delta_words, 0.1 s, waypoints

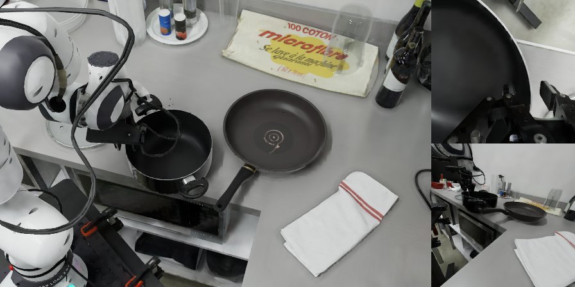R -247 1074 767, 0 100 0, -100 0 8, 39. Camera 1151, 0 81 59, 100 -1 0

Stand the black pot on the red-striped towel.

R right 5 down 4 near 1 tipaway 0 open 1
